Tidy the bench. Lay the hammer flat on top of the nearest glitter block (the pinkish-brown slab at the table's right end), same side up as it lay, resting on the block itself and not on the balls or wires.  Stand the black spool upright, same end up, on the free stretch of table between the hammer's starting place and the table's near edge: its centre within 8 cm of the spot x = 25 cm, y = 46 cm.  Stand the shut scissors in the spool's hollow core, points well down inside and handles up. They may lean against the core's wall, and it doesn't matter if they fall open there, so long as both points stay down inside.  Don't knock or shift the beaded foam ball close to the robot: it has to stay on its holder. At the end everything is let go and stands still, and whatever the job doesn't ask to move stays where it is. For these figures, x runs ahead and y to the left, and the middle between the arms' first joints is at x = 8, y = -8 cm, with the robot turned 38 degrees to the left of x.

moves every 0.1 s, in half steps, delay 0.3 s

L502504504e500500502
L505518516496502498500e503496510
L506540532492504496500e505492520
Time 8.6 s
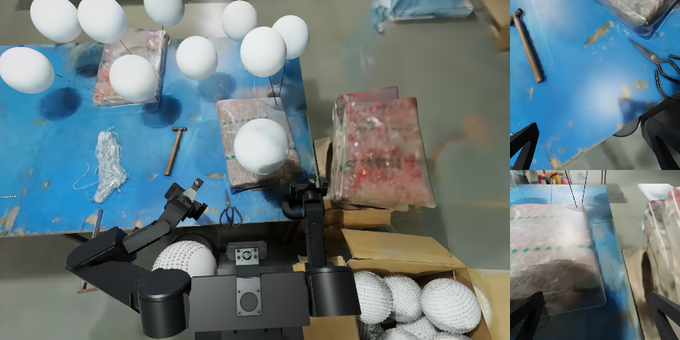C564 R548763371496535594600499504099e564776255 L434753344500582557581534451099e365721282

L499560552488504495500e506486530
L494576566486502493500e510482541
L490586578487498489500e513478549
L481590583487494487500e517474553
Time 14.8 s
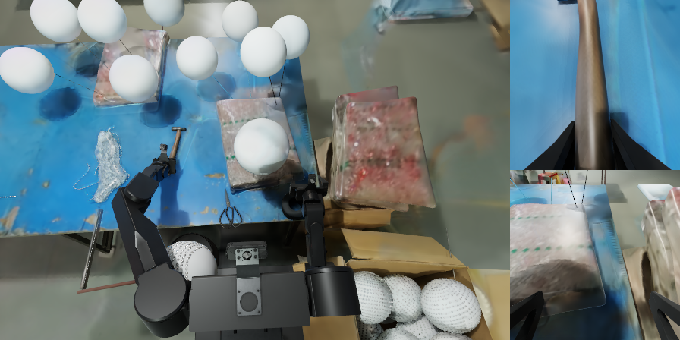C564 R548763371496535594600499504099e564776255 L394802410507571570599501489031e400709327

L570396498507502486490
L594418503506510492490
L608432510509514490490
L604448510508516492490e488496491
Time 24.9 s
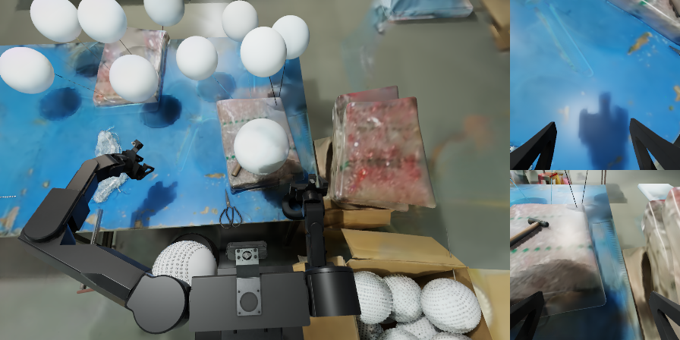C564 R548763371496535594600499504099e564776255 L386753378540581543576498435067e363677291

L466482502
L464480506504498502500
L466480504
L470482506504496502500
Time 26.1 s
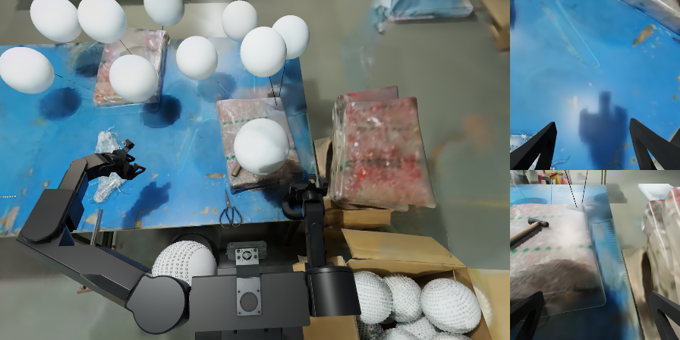C564 R548763371496535594600499504099e564776255 L379750377539581543575499434067e363676290

hold
hold
hold
hold
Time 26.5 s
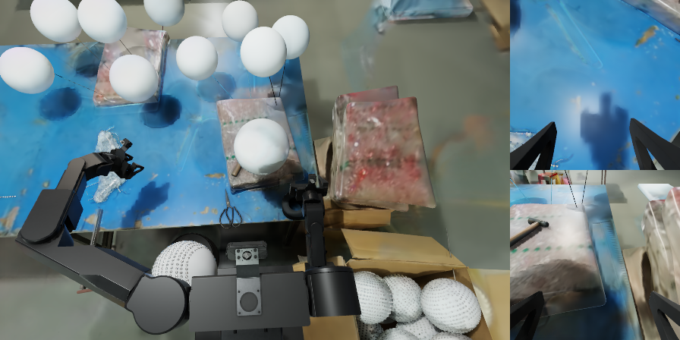C564 R548763371496535594600499504099e564776255 L378750377539581544576499435067e363676290

R498494502e506498504
R488482505504498502500e519496515
R473464510506492504500e538490530
R457444516508486504500e563480552
R451426515510486505500e578470571
R440434505506482504500e588460577
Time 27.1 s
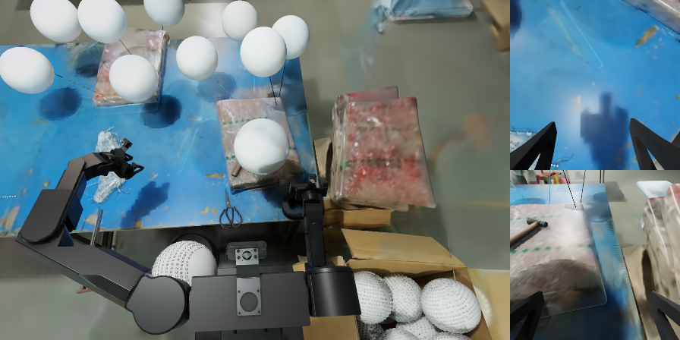C564 R547763371496536593600502504099e566776257 L378750377539581544576499435067e363676290

R436454490498478504500e594448578
R445474479490478499500e598436578
R460494466482482497500e598424576
R475516452474486495500e594414572
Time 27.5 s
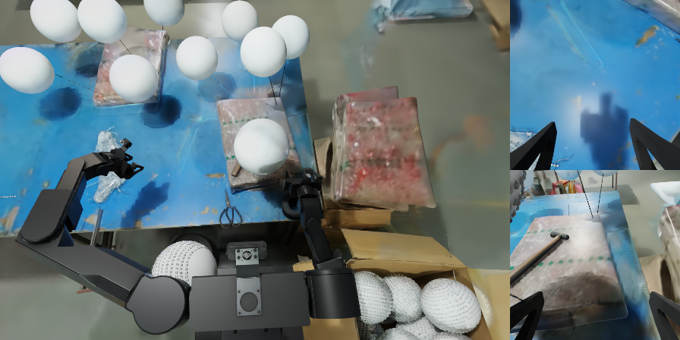C564 R536753372485535593599510513099e583768270 L378750377539581544576499435067e363676290

R493536442469488490500e589408561
R518550435465494486500e581406551
R542556430463500482500e572408538
R554556427463502482500e562412530
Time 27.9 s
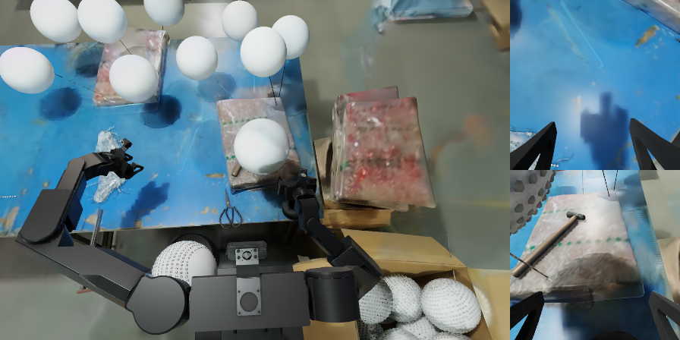C564 R532758364479553582598513517099e600754283 L378750377539581544576499435067e363676290

R564548430467506482500e553420519
R564536438473508482500e541434514
R551522451479508487500e527450510
R530510470486504491500e516470507
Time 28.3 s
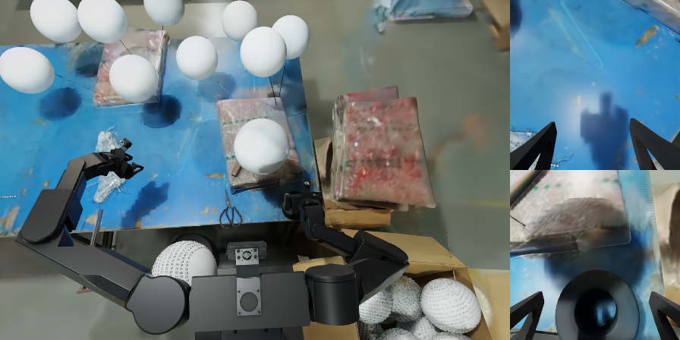C564 R543771350489575565599506510099e612738289 L378750377539581544576499435067e363676290

R511500489e508484504
R502496498
R500494500
R502494500
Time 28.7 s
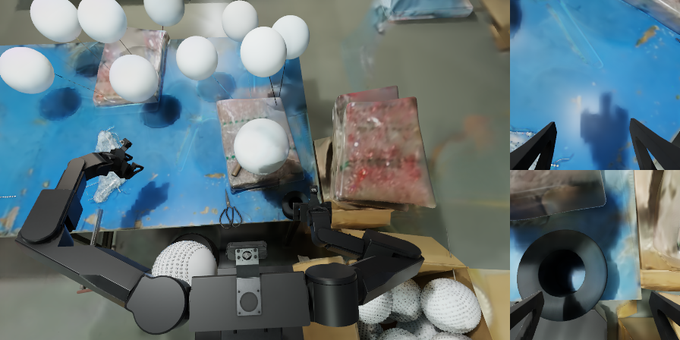C564 R550775343497582557600500505099e616731290 L378750377539581544576499435067e363676290

R502494502
R502494502
R502496500
hold
hold
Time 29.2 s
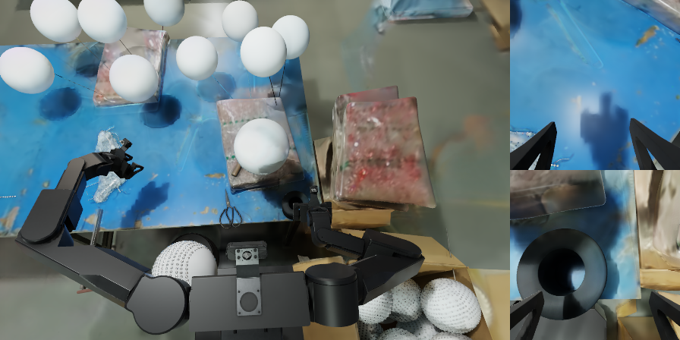C564 R550774343497582557600500505099e617731291 L378750377539581544576499435067e363676290

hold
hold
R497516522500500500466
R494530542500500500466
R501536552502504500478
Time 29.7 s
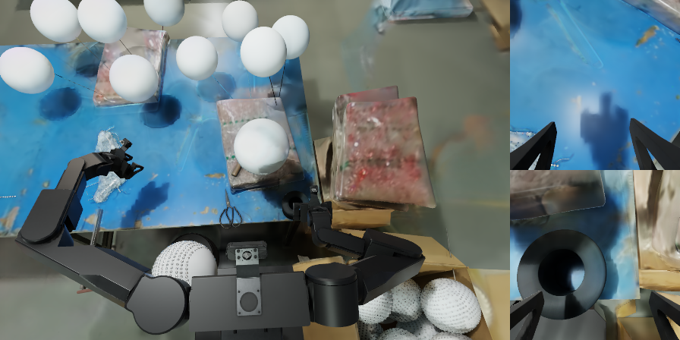C564 R550774343497582557600500506099e617731291 L378750377539581544576499435067e363676290

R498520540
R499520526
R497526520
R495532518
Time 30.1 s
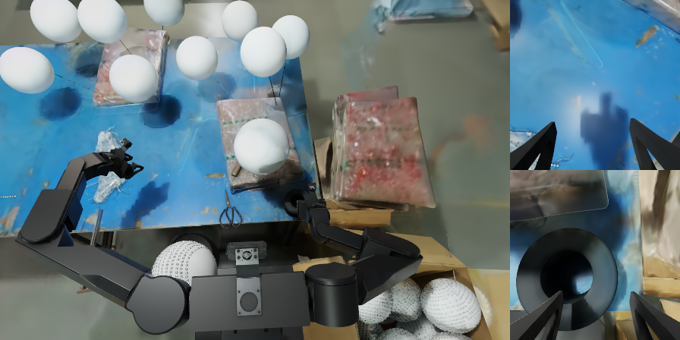C564 R550779349497582557600499507063e616732292 L378750377539581544576499435067e363676290

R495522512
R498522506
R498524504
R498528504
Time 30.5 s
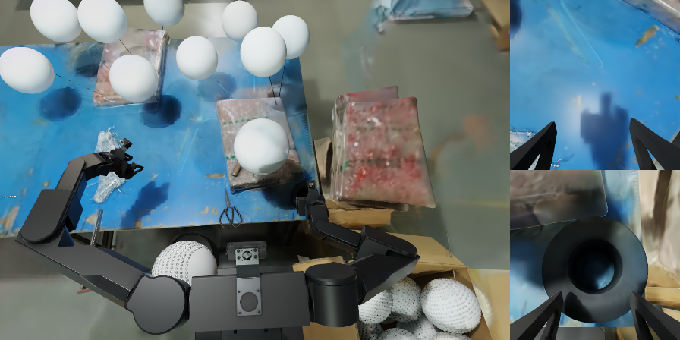C564 R550782352497581558600499507063e614733292 L378750377539581544576499435067e363676290

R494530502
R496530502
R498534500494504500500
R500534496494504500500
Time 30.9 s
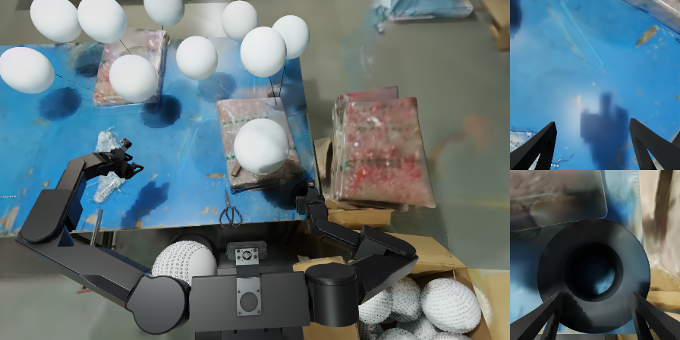C564 R550783354496580559600499507063e614734292 L378750377539581544576499435067e363676290

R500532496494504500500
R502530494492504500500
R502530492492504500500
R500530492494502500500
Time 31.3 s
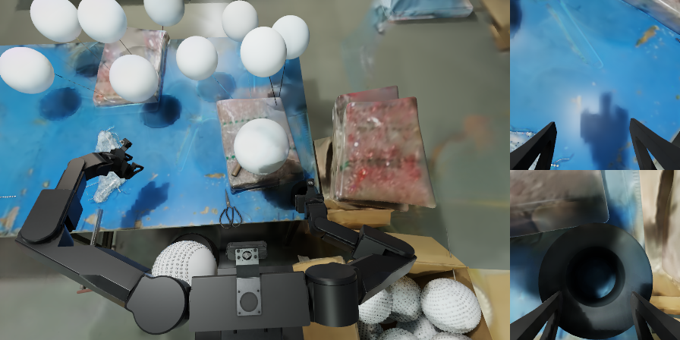C564 R549783355496579561600500507063e613735292 L378750377539581544576499435067e363676290

R500530492494502500500
R503530490492504500500
R501530488492504500500
R501530490492502500500
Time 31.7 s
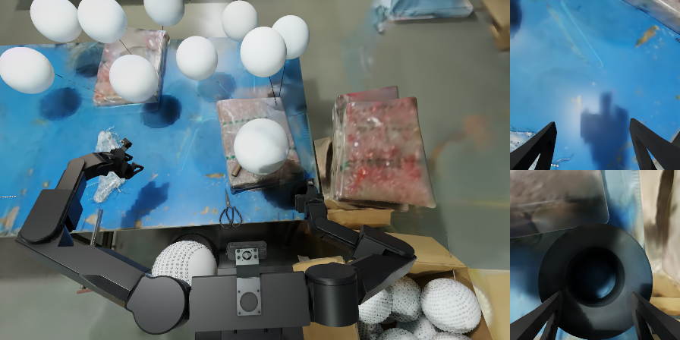C564 R549783356496579561600500507063e613735292 L378750377539581544576499435067e363676290

R501530490492502500500
R503530488492502500500
R501530488492502498500
R501530488492502498500
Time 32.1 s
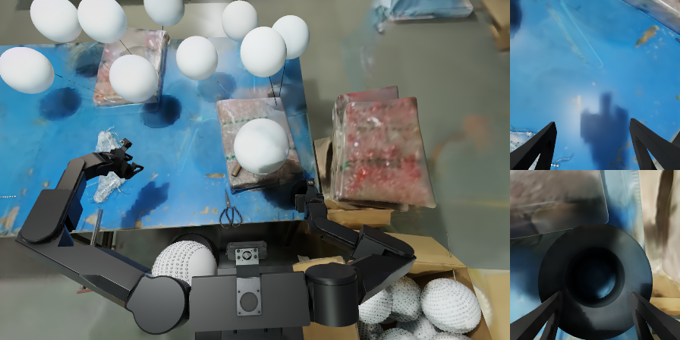C564 R549783356496579561600500507063e613735292 L378750377539581544576499435067e363676290

R506506498494502498500
R510484509494502500500
R529484526
R540488538
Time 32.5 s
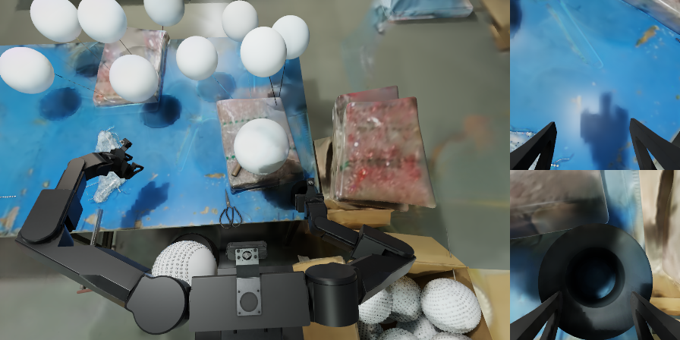C564 R549783356496580560600500506063e614735292 L378750377539581544576499435067e363676290

R548494537502504496500
R546498537502506496500
R538504534
R540508534502506496500
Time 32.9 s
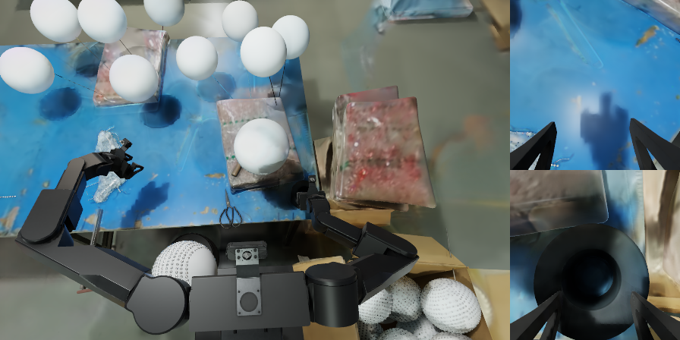C564 R552783358494583556600501508064e615732292 L378750377539581544576499435067e363676290

R535510524502506496500
R527516516
R522520509
R518522507
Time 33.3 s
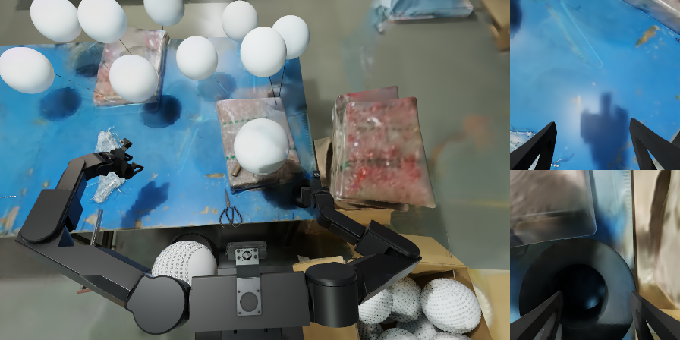C564 R556783363494581558600502508064e616731292 L378750377539581544576499435067e363676290

R512524505
R508524502
R500522498
R496516496
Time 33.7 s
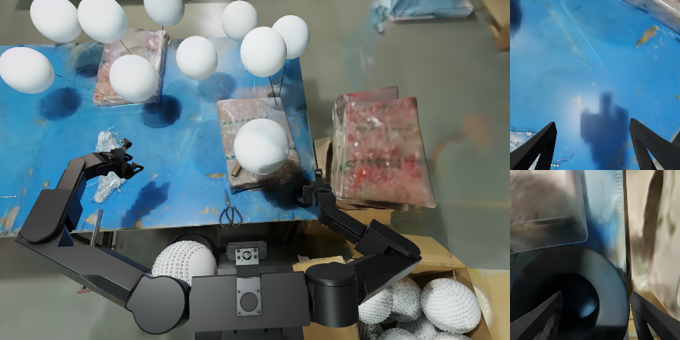C564 R559785366497581559600500506064e616731291 L378750377539581544576499435067e363676290

R492512494
R490508495
R490506495
R490506495
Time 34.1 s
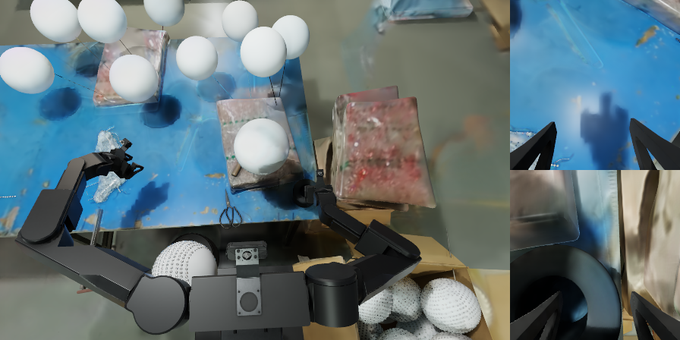C564 R560787366498581558600499505064e616732291 L378750377539581544576499435067e363676290

R492506496
R494506496
hold
hold
hold
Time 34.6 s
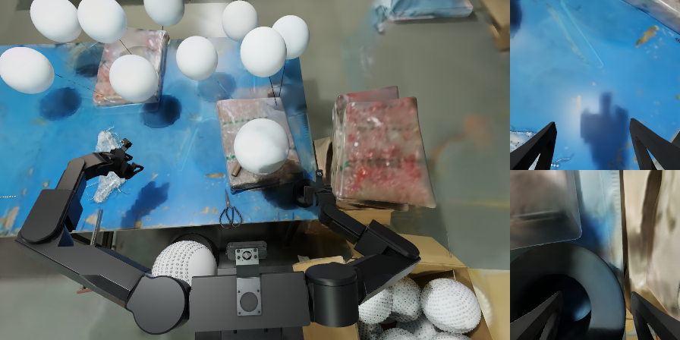C564 R559787366497581558600500505064e616732291 L378750377539581544576499435067e363676290

hold
R502476500
R502452500
R509458513
R515472525506498500500
R525486525
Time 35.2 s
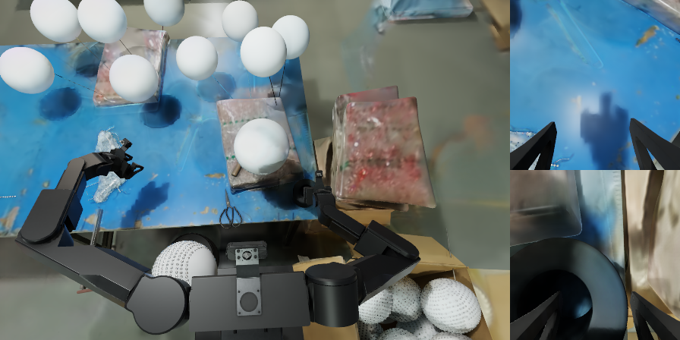C564 R559788363497584555600501505064e616732291 L378750377539581544576499435067e363676290

R525490525504502496500
R519494521
R517496519
R513500517
